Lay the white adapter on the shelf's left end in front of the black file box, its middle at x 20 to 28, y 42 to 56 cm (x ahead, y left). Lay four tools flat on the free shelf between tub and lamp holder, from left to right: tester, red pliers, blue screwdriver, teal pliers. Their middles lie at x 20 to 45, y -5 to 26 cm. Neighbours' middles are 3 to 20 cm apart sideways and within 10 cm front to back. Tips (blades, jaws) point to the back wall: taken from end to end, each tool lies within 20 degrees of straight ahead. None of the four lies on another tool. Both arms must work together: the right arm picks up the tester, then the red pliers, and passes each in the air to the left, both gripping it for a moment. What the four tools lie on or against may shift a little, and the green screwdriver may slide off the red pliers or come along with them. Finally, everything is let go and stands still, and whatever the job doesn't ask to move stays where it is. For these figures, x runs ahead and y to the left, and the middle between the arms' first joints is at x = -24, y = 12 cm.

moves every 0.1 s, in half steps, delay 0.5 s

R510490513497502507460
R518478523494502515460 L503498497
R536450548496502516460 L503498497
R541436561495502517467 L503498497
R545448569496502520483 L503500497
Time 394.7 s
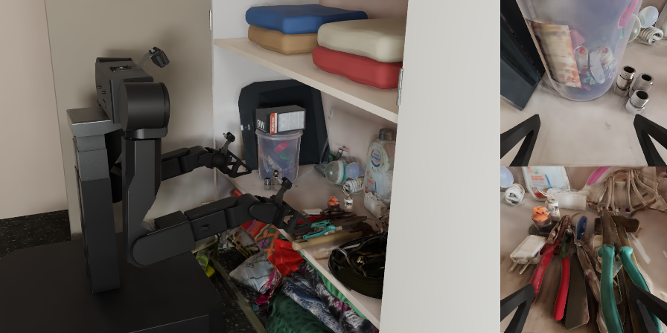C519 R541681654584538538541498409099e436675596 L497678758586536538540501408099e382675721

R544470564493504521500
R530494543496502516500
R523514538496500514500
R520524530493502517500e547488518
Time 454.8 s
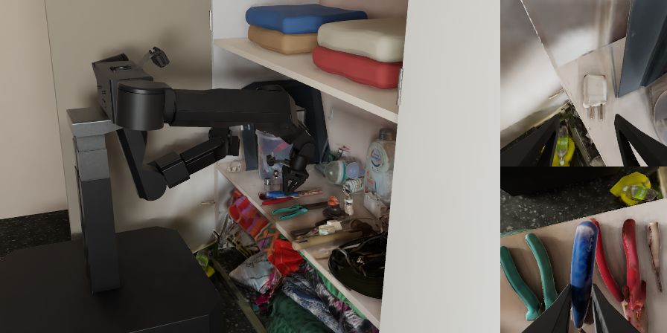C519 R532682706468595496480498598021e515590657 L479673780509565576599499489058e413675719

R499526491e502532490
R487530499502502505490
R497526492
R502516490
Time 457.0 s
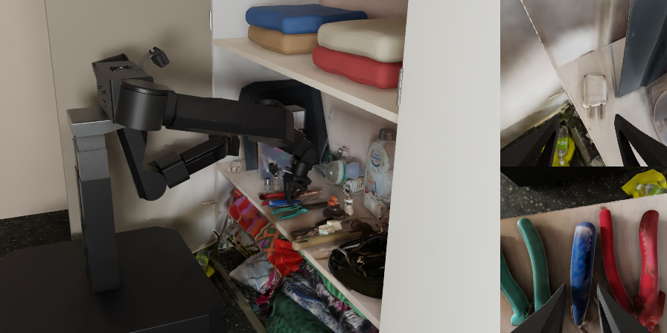C519 R533689707468594492476500597031e513599660 L479673780509565576599499489058e413675719

R500472500
R498452495499502502500
R499432491502506501500
R501418483504512500500
R495418470504516502500
R489430469503514503500
R487440475503512503500
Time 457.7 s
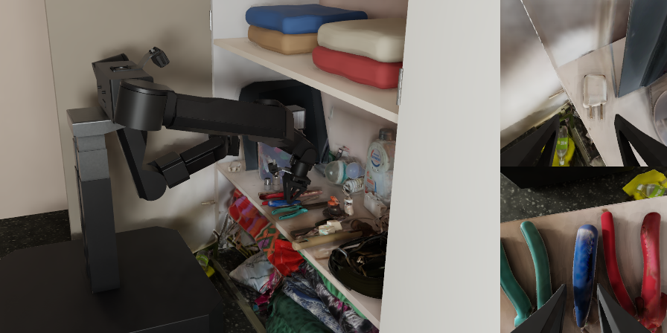C519 R532688706467594491477501597031e514598658 L479673780509565576599499489058e413675719

R486464492503504503500
R488480502
R492490503e504500491
R492490503e504500491
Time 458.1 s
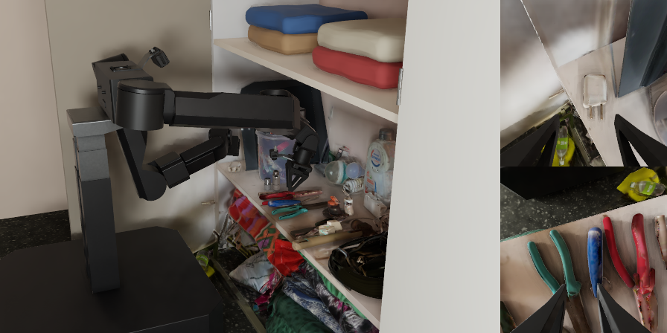C519 R533675700467594495489502599031e519589649 L479673780509565576599499489058e413675719

R495494502
R496496498
R496498498
hold
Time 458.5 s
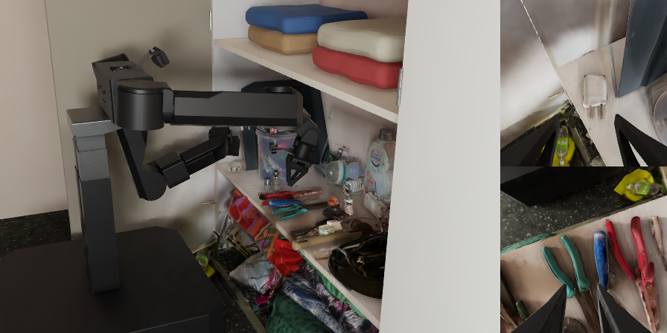C519 R533670698466594497494501600031e521585643 L479673780509565576599499489058e413675719

hold
hold
hold
hold
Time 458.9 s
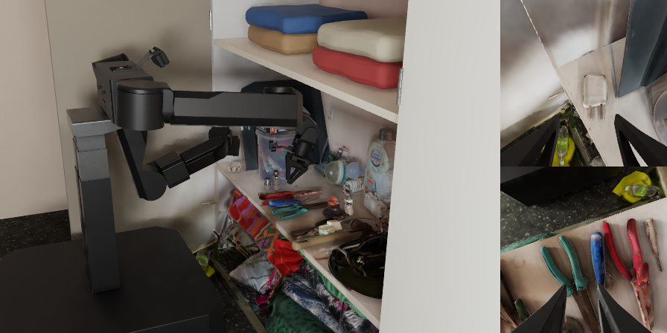C519 R532669698466594497493500600031e521585643 L479673780509565576599499489058e413675719

hold
hold
hold
hold
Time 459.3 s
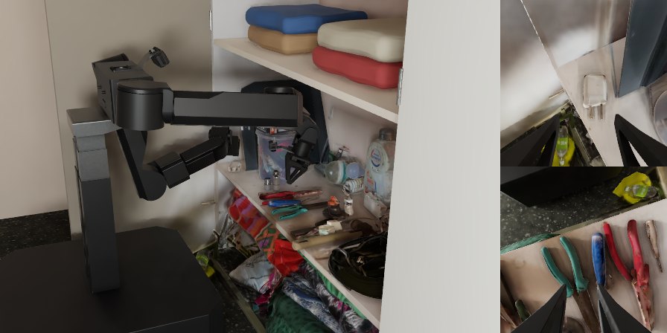C519 R532669698466594497493500600031e522585643 L479673780509565576599499489058e413675719

hold
hold
hold
hold
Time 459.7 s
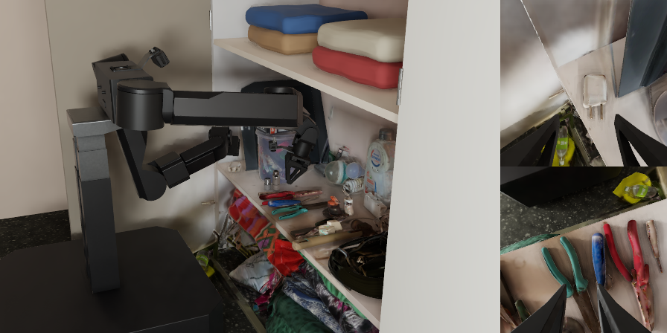C519 R532669698466594497493500600031e522585643 L479673780509565576599499489058e413675719

hold
hold
hold
hold
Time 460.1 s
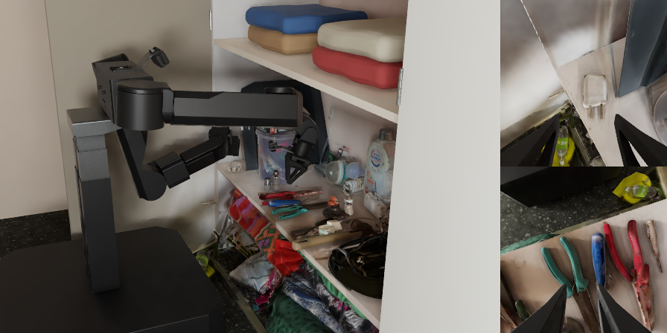C519 R532669698466594497493500600031e522585643 L479673780509565576599499489058e413675719

done
